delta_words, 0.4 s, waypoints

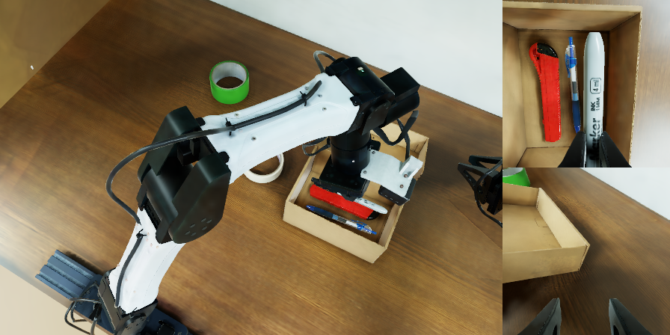R 412 709 382, -55 37 75, 83 14 54, 33. L 168 661 302, 18 97 -19, -45 -9 -89, 10. Camera 811, 0 88 47, 100 0 0

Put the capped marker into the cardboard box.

R right 0 tipaway 0 open 1 L left 2 down 76 near 9 tipnear 15 cw 1 tipleft 7 close 10
